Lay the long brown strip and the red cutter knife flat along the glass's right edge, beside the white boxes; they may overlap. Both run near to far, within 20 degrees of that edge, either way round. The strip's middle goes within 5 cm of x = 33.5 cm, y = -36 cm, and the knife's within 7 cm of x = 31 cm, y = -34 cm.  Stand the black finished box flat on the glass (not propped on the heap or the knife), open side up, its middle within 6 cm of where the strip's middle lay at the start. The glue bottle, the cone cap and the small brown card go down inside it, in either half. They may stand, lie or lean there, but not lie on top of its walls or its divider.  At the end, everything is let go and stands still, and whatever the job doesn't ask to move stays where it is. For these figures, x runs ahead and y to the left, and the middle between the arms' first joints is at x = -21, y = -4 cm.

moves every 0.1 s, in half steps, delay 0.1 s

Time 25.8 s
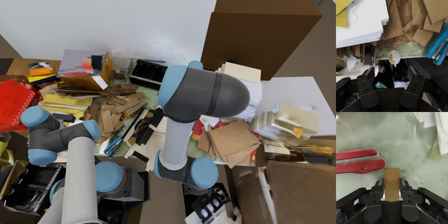C562 R537738402500600500477500403027 L390709318500600500599500488062

R508436490500502500490
R531442454500510500490
R552470424500518500490
R561494429506548498490
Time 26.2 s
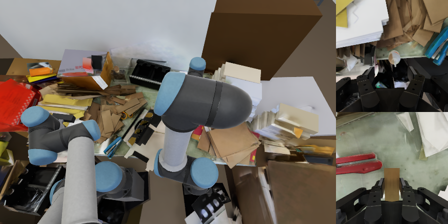C562 R540730397500600499473499404027 L390709318500600500599500488062

R554494464511574495490
R543496499516598489490
R538496508515604488490
R535496515512608484490
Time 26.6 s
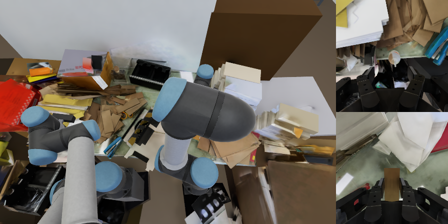C562 R549730391505600505433507426027 L390709318500600500599500488062

R535498513510610485490
R535498515505610482490
R533498514503608481490
R522504511501568487490
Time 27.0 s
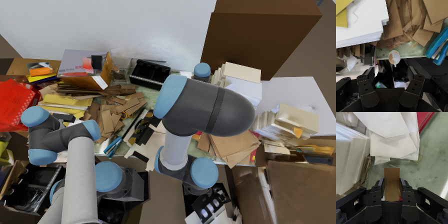C562 R556729393519598502403519488027 L390709318500600500599500488062

R507512504501528496490
R498526501
R498532501
R499532498
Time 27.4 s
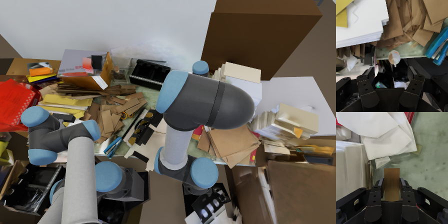C562 R558731395522597498403522509027 L390709318500600500599500488062

R499526498
R498518499
R498514499
R499508498500500500517
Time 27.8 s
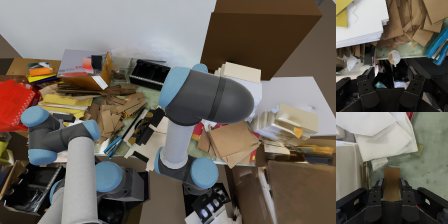C562 R558736395522597498403522509027 L390709318500600500599500488062

R499506498500500500517
R500502500500500500517
R498502499500500500510
hold
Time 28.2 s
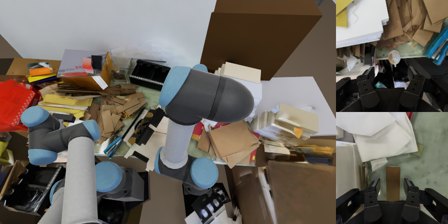C562 R558736394522597498403522509044 L390709318500600500599500488062

hold
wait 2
R486472510
R472444518499500502500
R427434545500504506500
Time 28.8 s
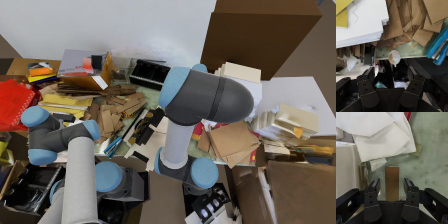C562 R556734395522597498403522509044 L390709318500600500599500488062

R395446562502508508500
R370456577503510510500
R371458575503508510500
R372458577501508510500
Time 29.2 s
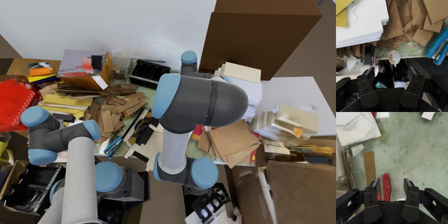C562 R538724406517598497402518513044 L390709318500600500599500488062

R371458575503508510500
R370462577501508510500
R369468575503508510500
R368480578501510510500
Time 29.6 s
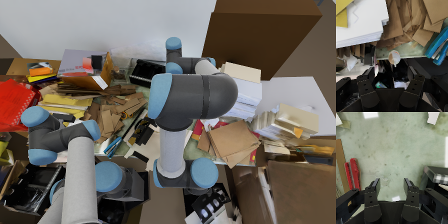C562 R512716422510599498402511519044 L390709318500600500599500488062

R367490576503510510500
R365502576501508510500
R365508576503508510500
R375510572503508510500
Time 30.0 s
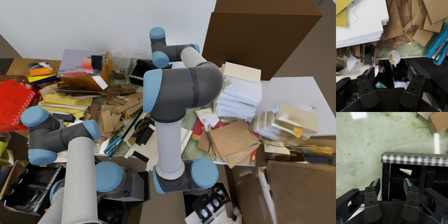C562 R491715434505600499403505524044 L390709318500600500599500488062

R386508567503508510500
R431504537502504506500
R469502517
hold
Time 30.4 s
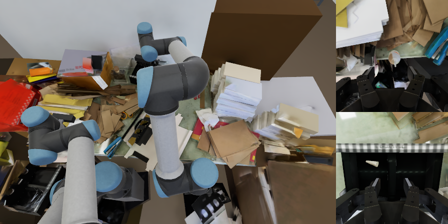C562 R474717444500600500404500528044 L390709318500600500599500488062

hold
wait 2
R498522501
R498544501
R500562500
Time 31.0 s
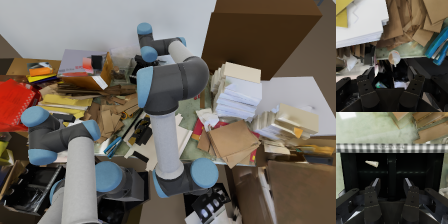C562 R474719444500600500404500528044 L390709318500600500599500488062

R499562498
R499552498
R499540498
R500524500
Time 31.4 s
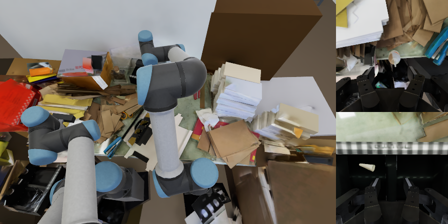C562 R473729444500600500404500528044 L390709318500600500599500488062

R501518498
R500510500
R500506500
hold
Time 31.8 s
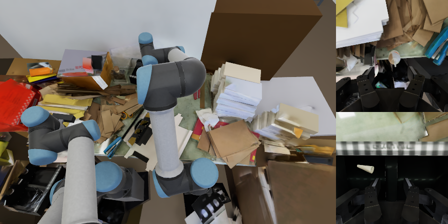C562 R473731444500600500404500528044 L390709318500600500599500488062

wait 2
R501500498
R502498499
R500498500500500500460
R501496502500500500460
R500496500500500500460
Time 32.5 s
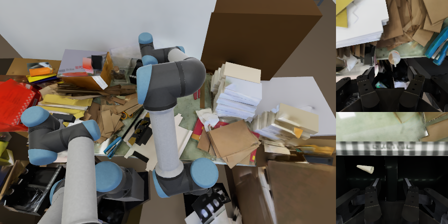C562 R473731444500600500404500528035 L390709318500600500599500488062

R500496500500500500473
R501498502500500500480
R501498502500500500480
R508468498500500500480
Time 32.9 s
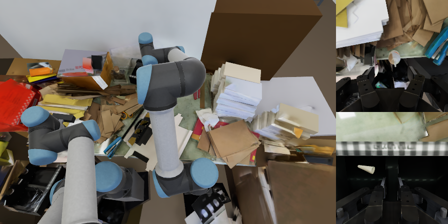C562 R473731444500600500404500528020 L390709318500600500599500488062

R513438494
R549436482
R582456473
R607478458
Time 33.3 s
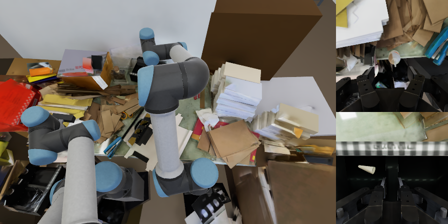C562 R478723442500600499404500528020 L390709318500600500599500488062

R603484453
R592492435
R583496425
R570500408
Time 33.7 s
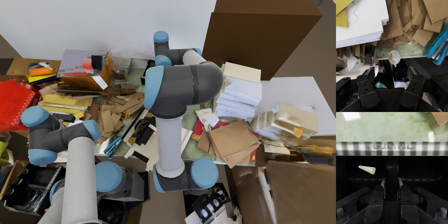C562 R496721432500600499404500528020 L390709318500600500599500488062

R561504404
R542526420
R530546444
R516546475
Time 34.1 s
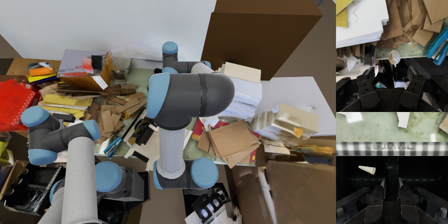C562 R506724416500600499404500528020 L390709318500600500599500488062

R508534490
R502518499
R502516499
R502508499500502500522
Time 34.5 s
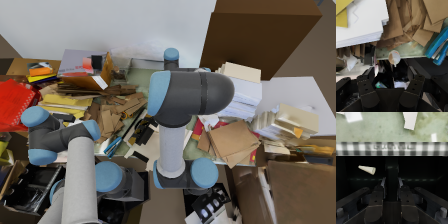C562 R507730414500600500404500528020 L390709318500600500599500488062

R502506499500502500522
R502502499500502500522
R502502499500500500514
hold
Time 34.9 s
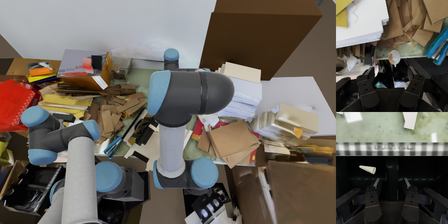C562 R507730414500600500404500528041 L390709318500600500599500488062

hold
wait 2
R500466500
R500430500
R469410494500486500500
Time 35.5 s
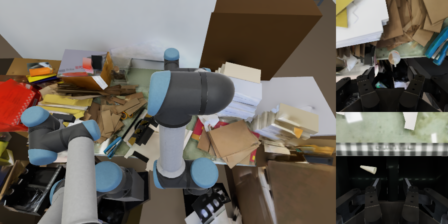C562 R507728414500600500404500528042 L390709318500600500599500488062

R439418488500470500500
R394452477500448500500
R372478473500438500500
R357498469500432500500
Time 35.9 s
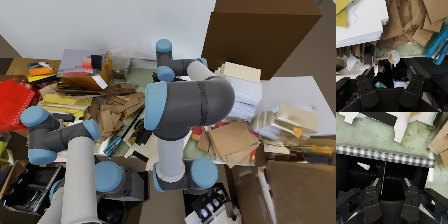C562 R495716411500600499400500508042 L390709318500600500599500488062

R357498469500432500500
R356502467500432500500
R356504467501430502500
R356510467500432500500
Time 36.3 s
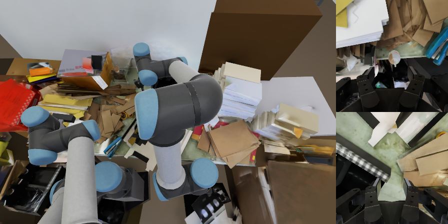C562 R466716405500600499408500461042 L390709318500600500599500488062

R359514468500432500500
R357520469500432500500
R359522468500432500500
R367522468500436500500
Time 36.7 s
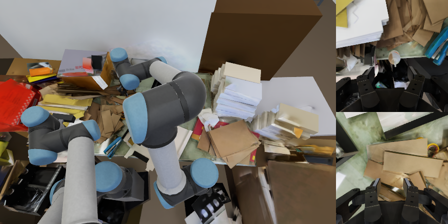C562 R444719400500600499429500430042 L390709318500600500599500488062

R380520471500442500500
R429512482500464500500
R468504490500486500500
R497498497
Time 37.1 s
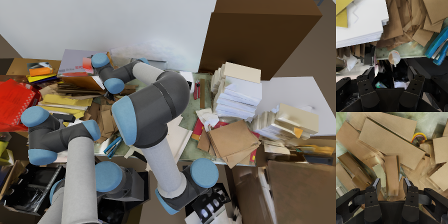C562 R426722396500600500453500412042 L390709318500600500599500488062

R498498499
R498498499
R498498499
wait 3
R496512501505500495500
R494524500508502490500
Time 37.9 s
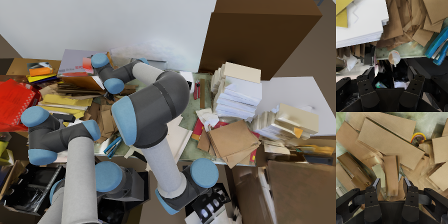C562 R426723395500600500453500412042 L390709318500600500599500488062

R494532502506502490500
R496532501503502495500
R499526502
R501524502
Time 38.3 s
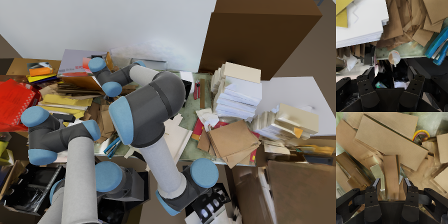C562 R425727396505600503452505412042 L390709318500600500599500488062

R502516501
R502514499
R502508499
R502508499
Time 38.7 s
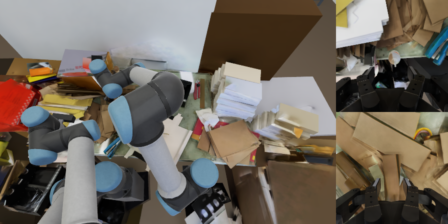C562 R425729396505600503452505412042 L390709318500600500599500488062

R502506499
R502506499
R502504499
hold
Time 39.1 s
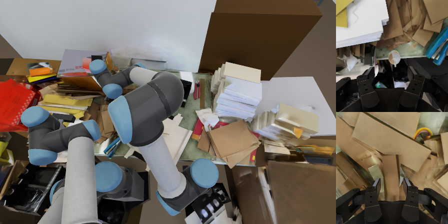C562 R425730396505600503452505412042 L390709318500600500599500488062

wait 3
R502502499
R502502499
R500502500
hold
R501500502500500500460
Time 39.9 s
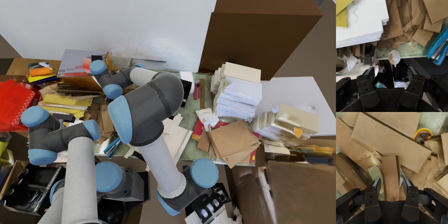C562 R425730395505600503452505412042 L390709318500600500599500488062

R501500502500500500460
R500500500500500500460
R500498500500500500470
R500498500500500500470
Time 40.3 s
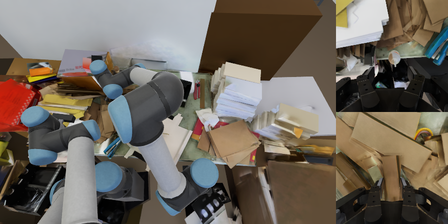C562 R425730396505600503452505412030 L390709318500600500599500488062

R500498500500500500470
R507466502500504500490
R514436505499508498490
R555422518494528493490
R592434533491546488490
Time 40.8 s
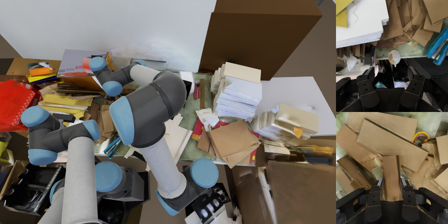C562 R427724396506600502449505414030 L390709318500600500599500488062

R622446543486562485490
R624454545484564486490
R626462544482568488490
R629466546481570491490
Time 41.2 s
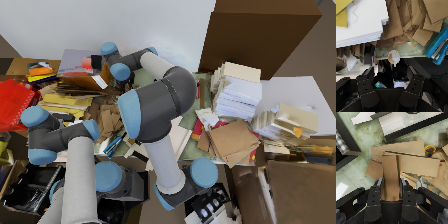C562 R448716403514598488422503438030 L390709318500600500599500488062

R629474546479574493490
R627480546476578496490
R626492544475580499490
R626496544473582501490
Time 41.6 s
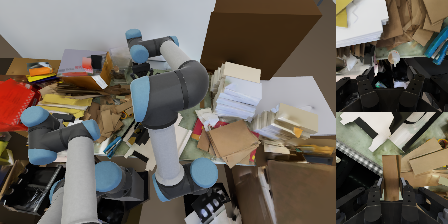C562 R472712411508595469402501480030 L390709318500600500599500488062

R617500541476576502490
R606500539476570504490
R561500525486540504490
R526500512494516502490
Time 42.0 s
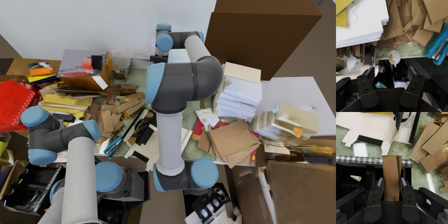C562 R492712418489589455403500525030 L390709318500600500599500488062

hold
hold
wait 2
R498516501
R496530501
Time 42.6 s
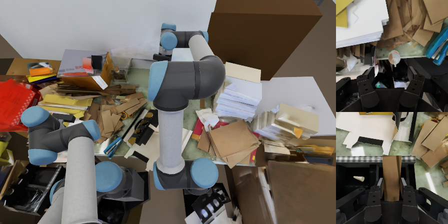C562 R494712418487588455404501528030 L390709318500600500599500488062

R496554501
R499566502
R501574504506500498490
R502574506512500497490
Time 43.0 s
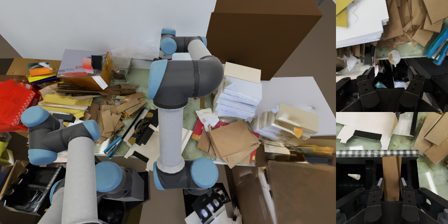C562 R494721419487588455404500528030 L390709318500600500599500488062

R501562502529500492490
R498550501542500488490
R497528497539500489490
R498516499525500493490
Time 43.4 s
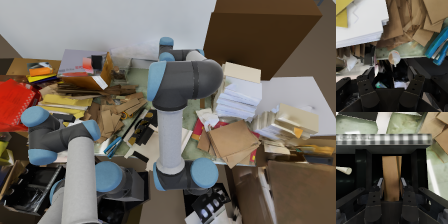C562 R494732419492596472404500528030 L390709318500600500599500488062

R499504498510500497514
R499500498506500498512
R500496500502500499512
R498496501502500499505
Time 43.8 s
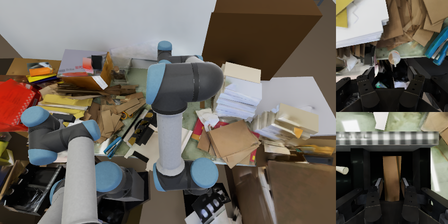C562 R494734419494598480404500529039 L390709318500600500599500488062

R498496501
R498496501
hold
hold
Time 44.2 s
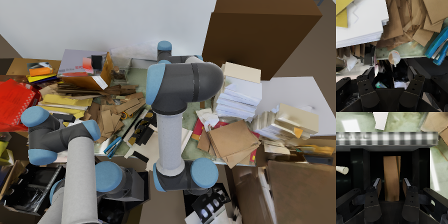C562 R494733419494598480404500529041 L390709318500600500599500488062

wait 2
R500464500 L507508502
R500430500 L513516503
R507388494 L513528503
R513374488 L509536502
R542374464504498499506 L504550501
